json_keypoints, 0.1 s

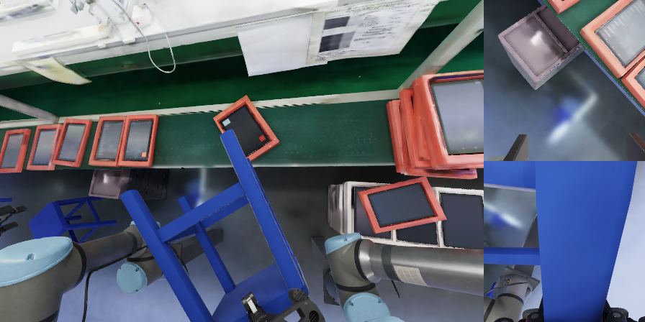R 39 -105 381, -21 38 -90, -83 -56 -4, 42. L 216 837 336, 34 7 -94, 71 -67 20, 88. Camera 312 -187 900, 19 23 -95, 3 -97 -23
{"right": {"points": [63.4, -150.5, 489.5, 64.0, -88.1, 382.4, 13.0, -122.7, 379.8]}, "left": {"points": [176.1, 827.9, 449.1, 254.7, 800.5, 347.3, 178.2, 872.9, 325.5]}}

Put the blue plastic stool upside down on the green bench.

{"right": {"points": [77.2, -99.4, 459.1, 81.2, -41.4, 353.5, 63.4, -52.9, 348.8]}, "left": {"points": [176.1, 827.9, 449.0, 254.8, 800.4, 347.3, 178.2, 872.7, 325.4]}}
